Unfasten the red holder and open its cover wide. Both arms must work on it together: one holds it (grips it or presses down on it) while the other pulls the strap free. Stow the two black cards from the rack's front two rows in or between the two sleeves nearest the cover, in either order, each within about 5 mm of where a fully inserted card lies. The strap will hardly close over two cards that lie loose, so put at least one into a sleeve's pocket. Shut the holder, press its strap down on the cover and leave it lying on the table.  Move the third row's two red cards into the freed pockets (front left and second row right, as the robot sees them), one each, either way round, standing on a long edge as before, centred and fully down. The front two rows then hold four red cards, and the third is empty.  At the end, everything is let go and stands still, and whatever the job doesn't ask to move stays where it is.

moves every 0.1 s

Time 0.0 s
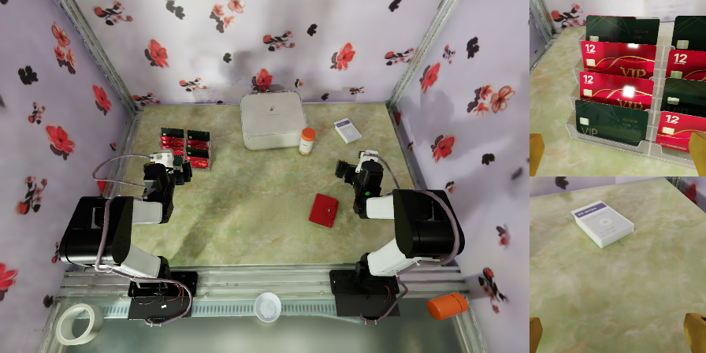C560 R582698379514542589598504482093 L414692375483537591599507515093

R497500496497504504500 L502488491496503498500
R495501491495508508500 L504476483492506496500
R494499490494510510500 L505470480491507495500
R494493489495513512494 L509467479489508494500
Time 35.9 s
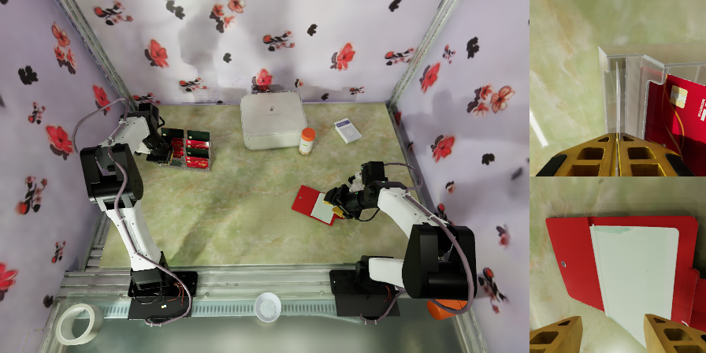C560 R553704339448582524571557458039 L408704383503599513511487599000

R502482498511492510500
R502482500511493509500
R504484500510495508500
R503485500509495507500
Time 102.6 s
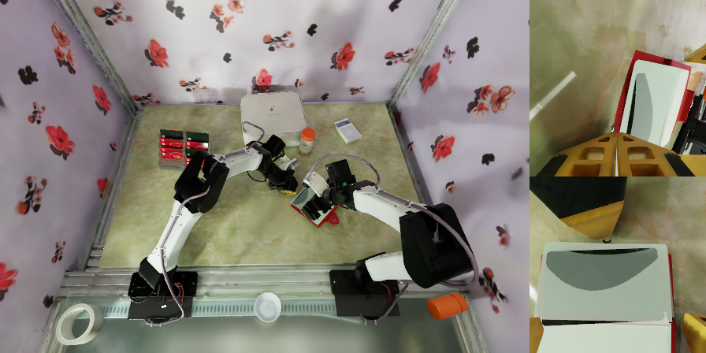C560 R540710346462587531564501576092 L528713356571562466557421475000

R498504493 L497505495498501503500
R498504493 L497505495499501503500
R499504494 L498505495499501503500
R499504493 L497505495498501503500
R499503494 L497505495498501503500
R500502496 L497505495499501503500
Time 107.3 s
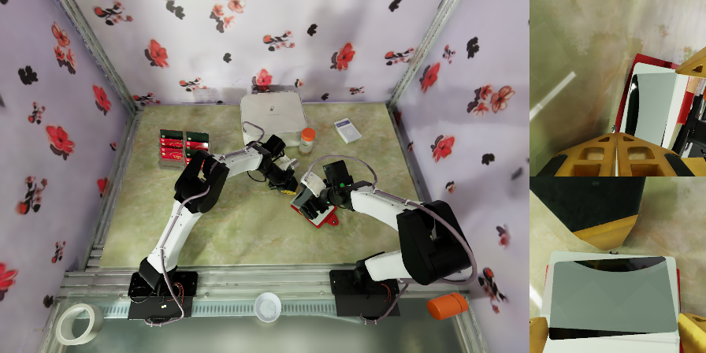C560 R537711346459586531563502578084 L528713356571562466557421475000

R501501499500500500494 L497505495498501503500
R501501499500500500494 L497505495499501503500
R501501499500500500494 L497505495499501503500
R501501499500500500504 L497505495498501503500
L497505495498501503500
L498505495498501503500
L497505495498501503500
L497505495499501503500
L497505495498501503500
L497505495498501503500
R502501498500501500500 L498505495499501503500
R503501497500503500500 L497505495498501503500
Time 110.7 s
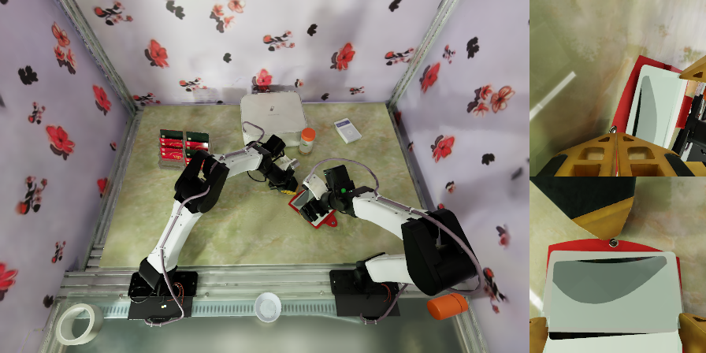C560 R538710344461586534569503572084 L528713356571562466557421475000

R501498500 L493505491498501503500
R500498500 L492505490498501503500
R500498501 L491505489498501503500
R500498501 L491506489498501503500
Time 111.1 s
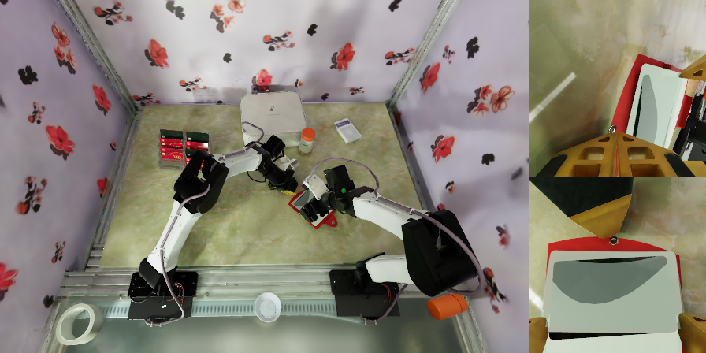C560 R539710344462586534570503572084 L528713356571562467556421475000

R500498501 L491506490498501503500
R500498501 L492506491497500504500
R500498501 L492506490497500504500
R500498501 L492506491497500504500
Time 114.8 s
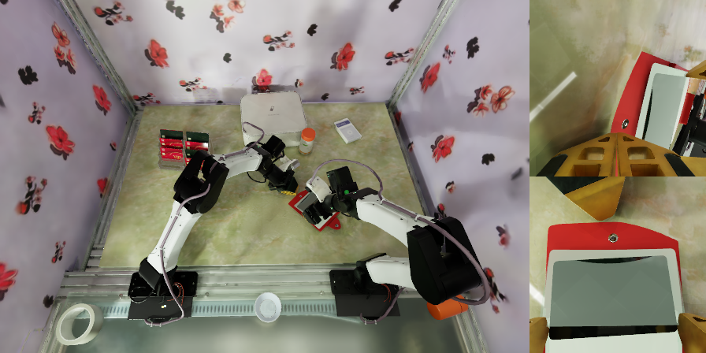C560 R541710341464587532571503571084 L528713355571562467557422475000

L497505497498500503500
L497505497498500503500
L497505497498500503500
R498499501 L497505497498500503500
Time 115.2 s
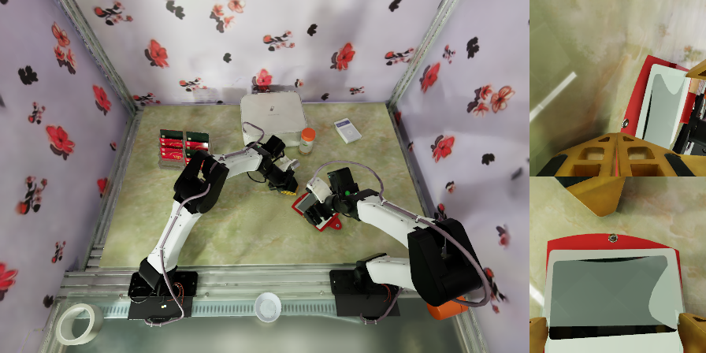C560 R542710341464587533570503571084 L528713355571562467557422475000

R498499501 L497505497498500503500
R498499501 L497505497498500503500
R498499501 L497505497498500503500
R498499501 L497505497498500503500
R498499501 L497505497498500503500
R498499501 L497505497498500503500
R498499501 L497505497498500503500
R498499501 L497505497498500503500
R499499501 L497505497498500503500
L497505497498500503500
L497505497498500503500
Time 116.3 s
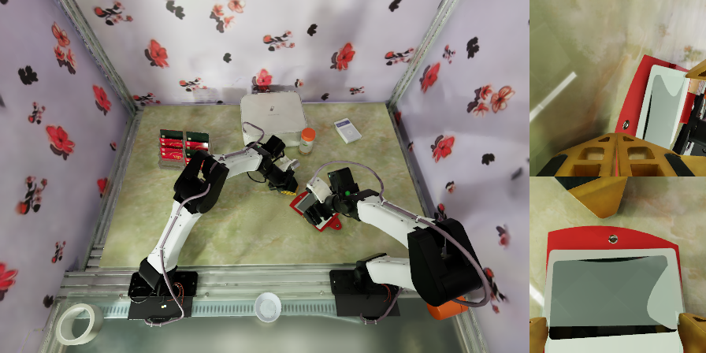C560 R541710341463587533570503572084 L528713355571562467557422475000

L497505497498500503500
L497505497498500503500
L497505497498500503500
L497505497498500503500
L497500498498500503500
L497494500498500503500
L498490501498500503500
L498485502
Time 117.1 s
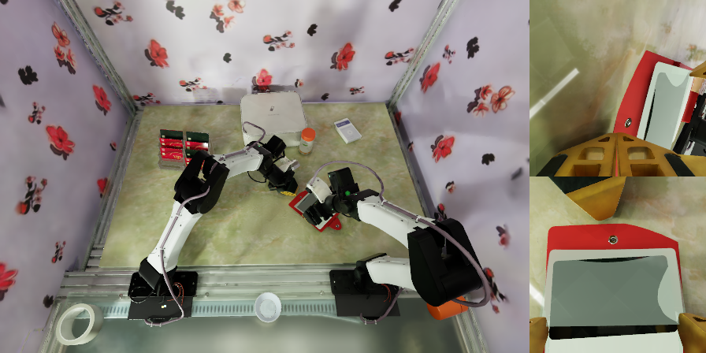C560 R541710341462587533570503572084 L527713355569564466560423476000

R500499500501496499500 L499484500
R500499500501492499500 L499484498500498498500
R500500500501489499500 L500483495501497498500
R500500500501487499500 L499483492501496498500
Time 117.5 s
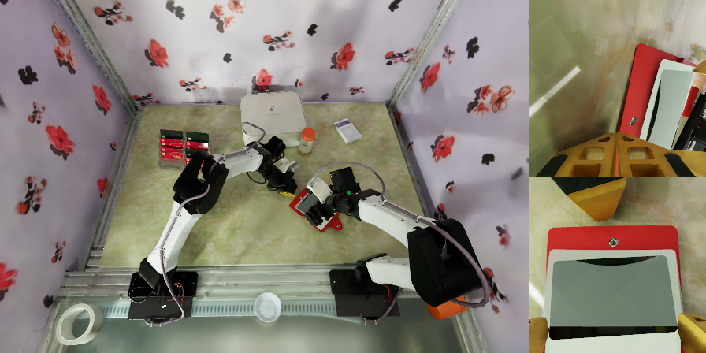C560 R541710341460586532566502575084 L527713354568565466561424476000

R499500499500486499500 L499483490500496499500
R499500499499485498500 L500482491501496499500
R498499500499485498500 L501481492501495498500
R498499499499484498500 L501480491501495498500
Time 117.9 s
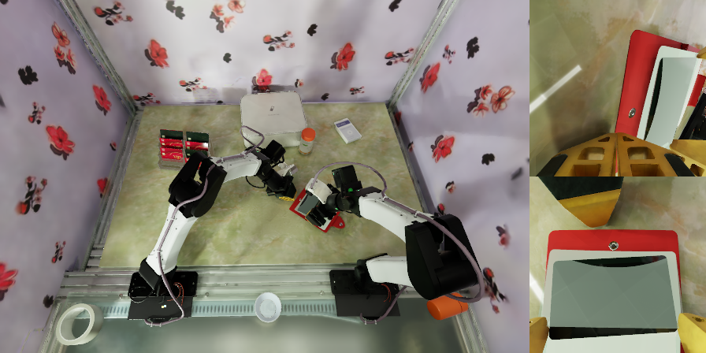C560 R541710341456586527554501584084 L525714349567567468563426478000

R499499499499488498500 L502480495501496497500
R500499499499489498500 L503480496501496497500
R500498500499489498500 L503479496502496497500
R500499500499490498500 L503479495502497497500
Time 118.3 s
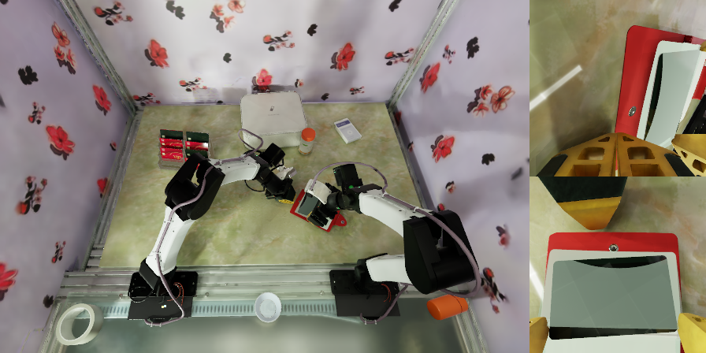C560 R541710340453585523545500589084 L525714347567568470565427480000

R500499500499490498500 L503478495502497497500
R500498500499489498500 L503477495502497496500
R500498500499490498500 L503478495501497496500
R500498500498493498500 L504477498502497495500
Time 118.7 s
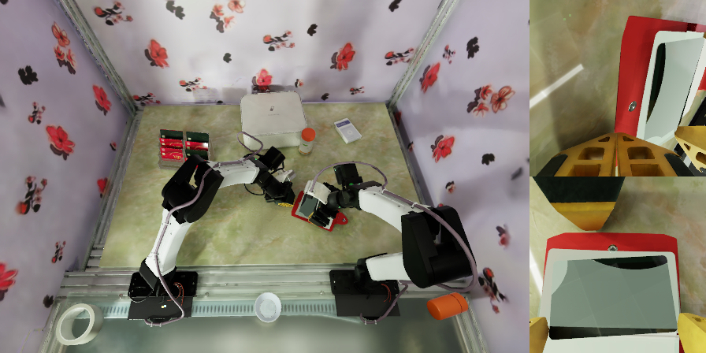C560 R541710340452586519536500593084 L524714344566569471567428482000

R500498501498496499500 L505477501502498495500
R500498501498498499500 L505477503502498495500
R500498501 L505477504502499495500
R500498501 L505477504502499495500
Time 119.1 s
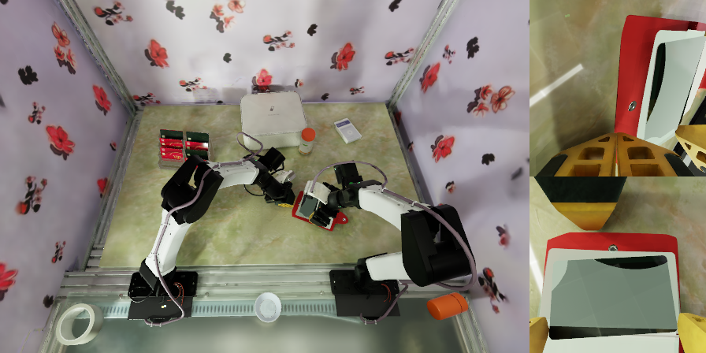C560 R541710340452586518534500594084 L524714344567569471567428483000

R500498501 L505477504502499495500
L504478504502499495500
L504480504503500495500
L503485503502500495500
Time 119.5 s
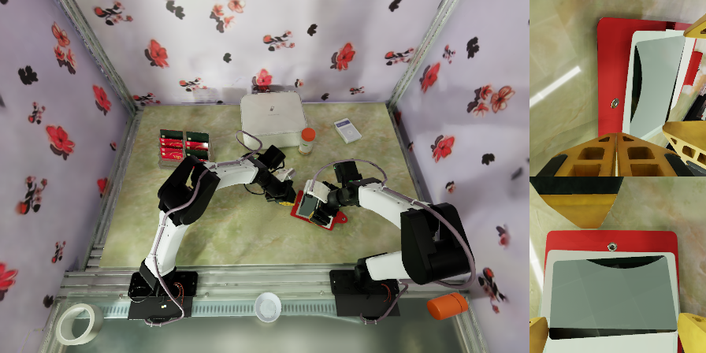C560 R541710340452586517534500594084 L525709344568568473566427482000

L502492502501500497500
L501498501
hold
hold
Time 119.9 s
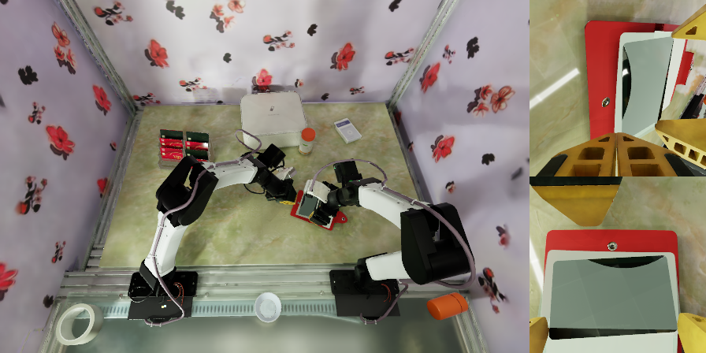C560 R541710340452586517534500594084 L525708344569567473565426482000

hold
hold
hold
hold
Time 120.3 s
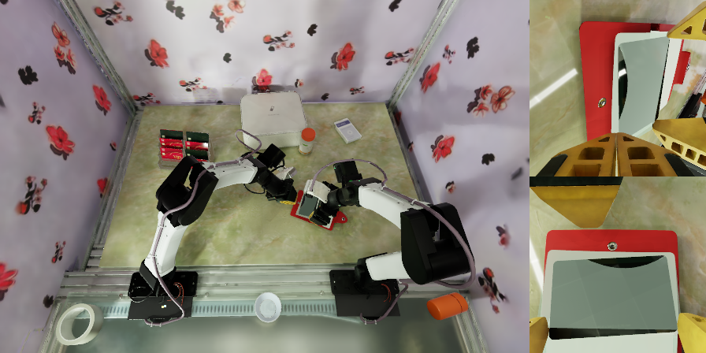C560 R541710340452586517534500594084 L525708344570566473564425482000

hold
L500503498500502500500
L500505495500503500500
L500507493500504500500
L500510492500505500500
L500512493500504501500
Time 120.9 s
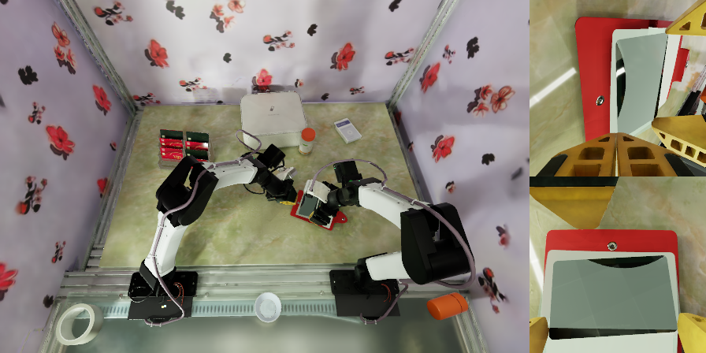C560 R541710340452586517534500594084 L526708344570566472563425481000

L500515493500504501500
L500518494500503501500
L500520494500503501500
L500522495500503501500
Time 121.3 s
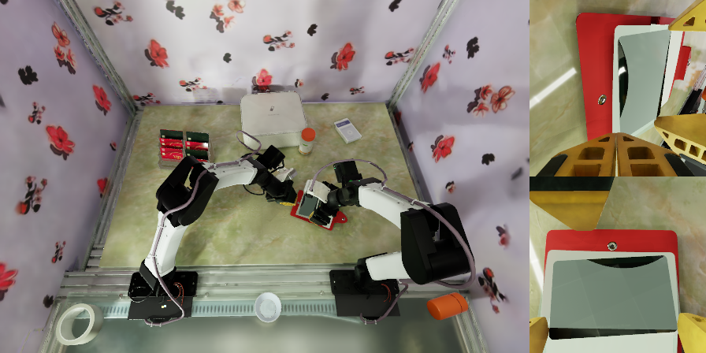C560 R541710340452586517534500594084 L525709343570565472562424480000

L500523496500503501500
L500522495499503502500
L499521495499502502500
L499519495499502502500
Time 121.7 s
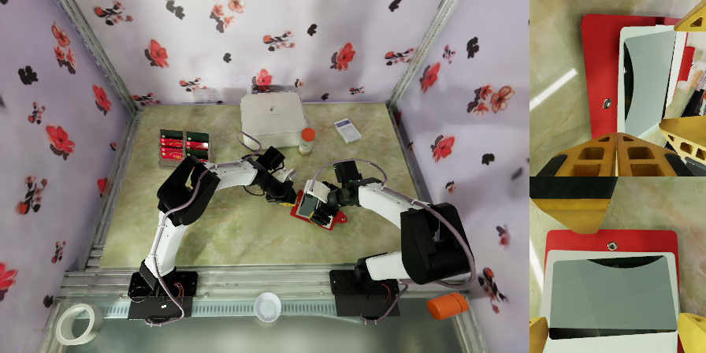C560 R541710340452586517534500594084 L526710343570565472562424479000

L500518495499502502500
L500516496499502502500
L500516496499502502500
L500514496499502502500
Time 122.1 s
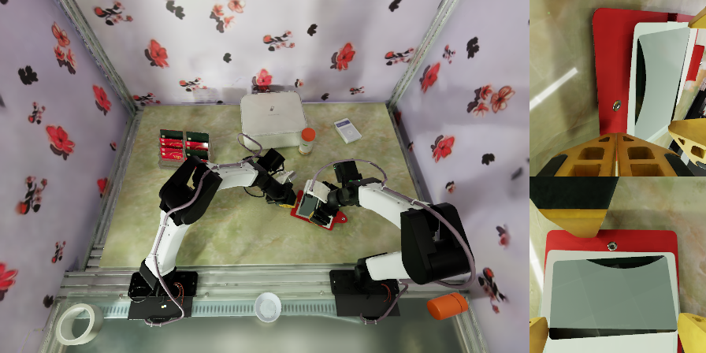C560 R541710340452586517534500594084 L525713342570566471563425479000

L500508497
L500503499
L500503499
L500503499
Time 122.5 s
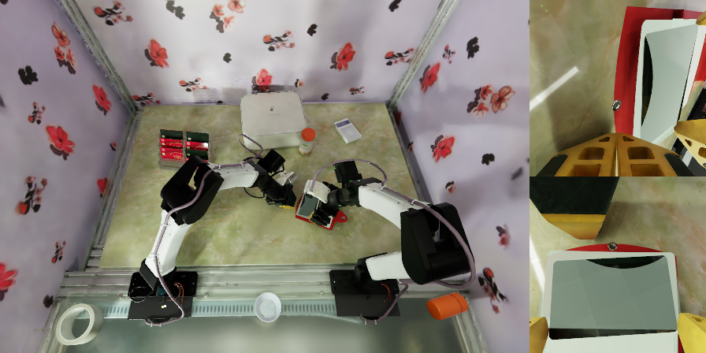C560 R541710340453586516534501594084 L525714342569566470562425478000

L500503500
R498500501 L500503500
R496501502 L500502500
R494501502 L500502500
R494500503500502500500 L500502500
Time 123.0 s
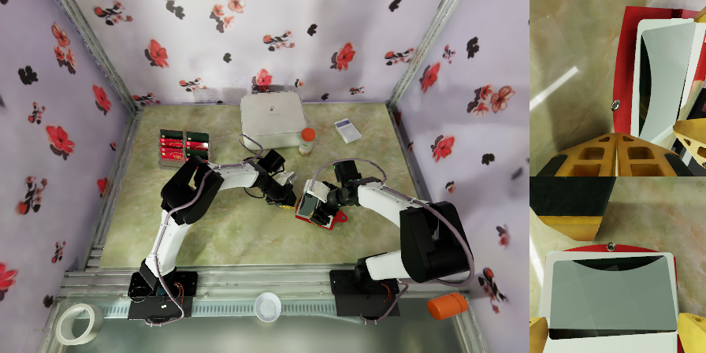C560 R541710340453587516534501594084 L526713342570565470562424478000

R493500503501503500500 L499502500
R492500503501504500500 L499502500
R492500503501504500500 L499502500
R493500503501504501500 L499503500
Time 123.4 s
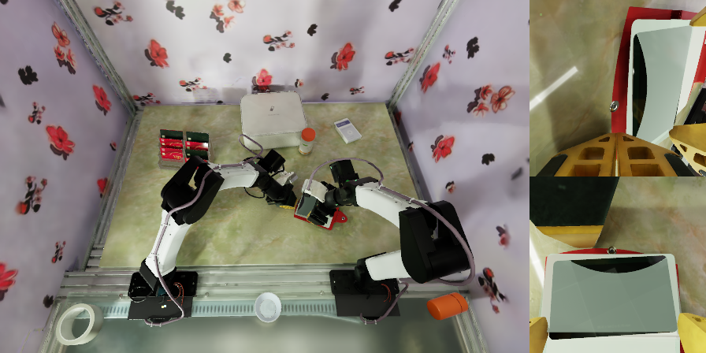C560 R540710340454587517537502593084 L526713342570565470562424478000

R494500503502504501500 L499503500
R495499503502503502500 L499502500
R495499503502502502500 L499502500
R496499503502502502500 L499502500
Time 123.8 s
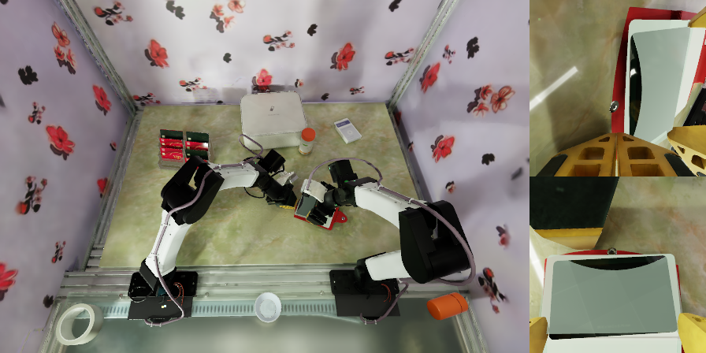C560 R539710340455588517538502592084 L526713342570565470562424478000

R496499503502502502500 L499502500
R496499503502502502500 L499502500
R496499503502501502500 L499502500
R497498503502501502500 L499502500
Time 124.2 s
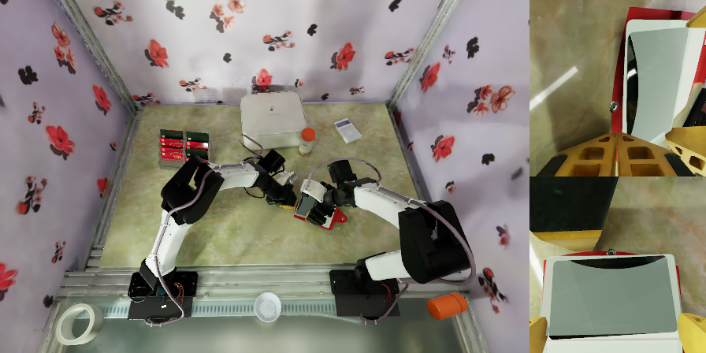C560 R539711340456588517539501592084 L526713342570565470562424478000

R497498503 L499502500
R497498502 L499502500
R497498502 L499502500
R499499501502500502514 L499502500
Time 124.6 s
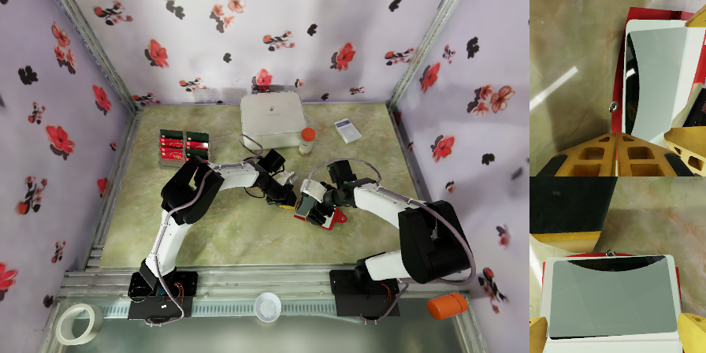C560 R539711341455588518540501592085 L526713342570565470562424478000

R501499501502500502509 L499502499
R501499500501499501507 L499502500
R504501495 L498502500
R504503491498497498500 L499502500
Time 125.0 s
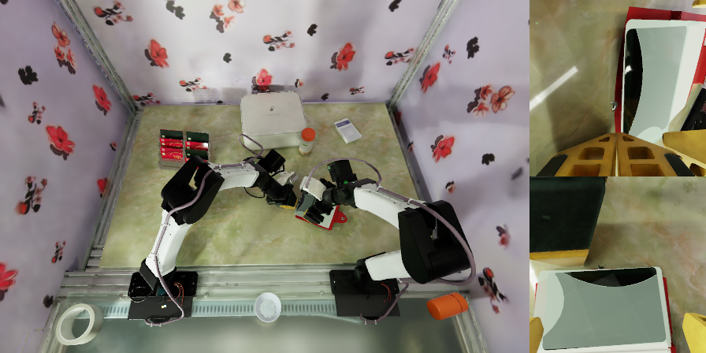C560 R537710343453586522541499591092 L526713342570565470562424478000

R505503490498498498500 L498502500
R506498490497497498500 L497495501
R507494489497498498500 L496487503
R509488487497497498500 L494479506500498502500
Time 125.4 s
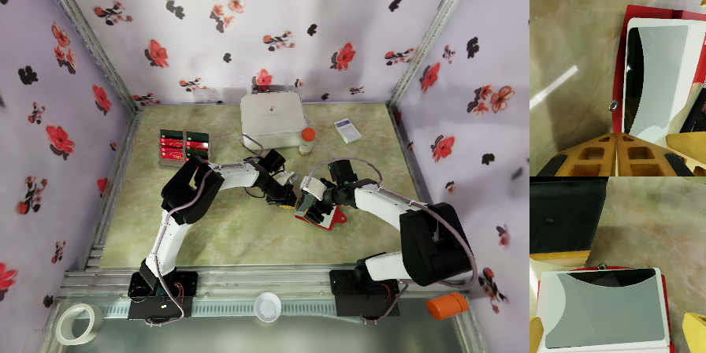C560 R537708343453585523541499591092 L526713342569566469563425479000

R512484487497497498500 L492471509500496502500
R515479487497497498500 L487460517499490503500
R516475488497497497500 L481449524499484505500
R512480490497496497500 L478438530499479505500
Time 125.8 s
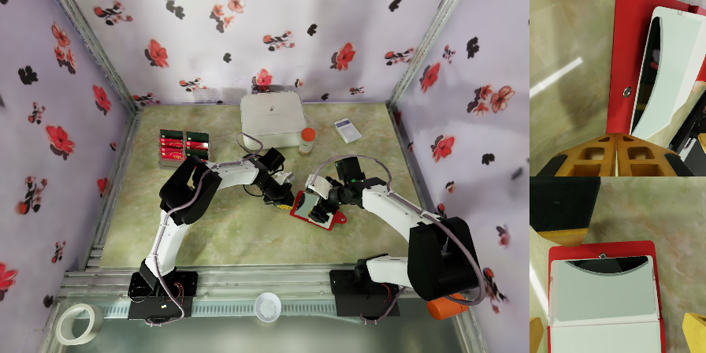C560 R541702342453585524543498590092 L522711342565570470569429487000

R508488490496496497500 L475430536500476505500
R505497489495496498500 L481440530501480503500
R505499490496496498500 L477449526500479504500
R504498493497496498500 L471455524498478506500
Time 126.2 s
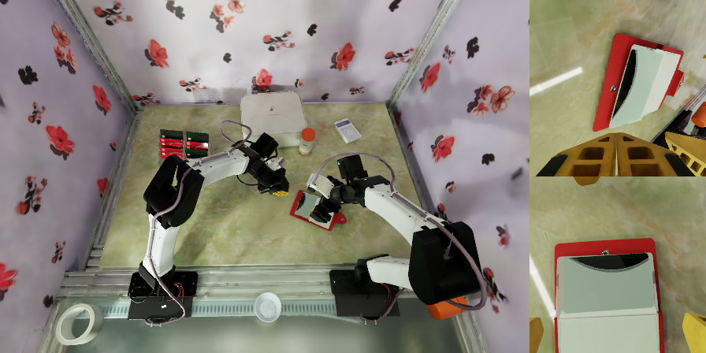C560 R541701341453585523542499591092 L518701349565573479574433498000

R504498494498496498500 L462459526497475507506
R503498495498497498500 L456459528498473507506
R503499496498498499500 L453463527499472507506
R502499496 L451468523498473508505
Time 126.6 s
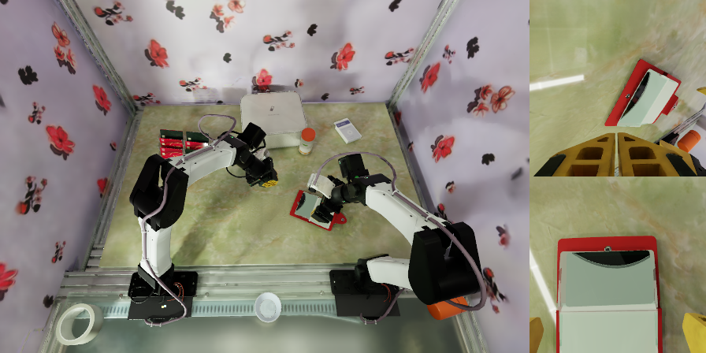C560 R542700340453586521539499592092 L507695356562578490578441519001

R501500497 L448476519497473509506
L446481517496473509506
L445483516496472510505
L445482516497472510500
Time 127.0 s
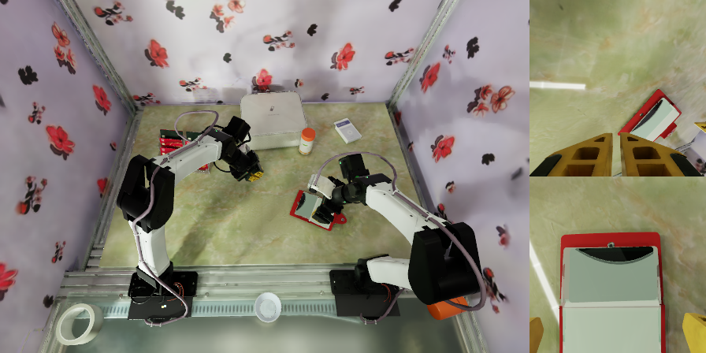C560 R542700339453586519539501592092 L492694363554584501576451543005

L446480516497472509500
L445481515497473509500
L444481514497473510500
L444481514498473510500
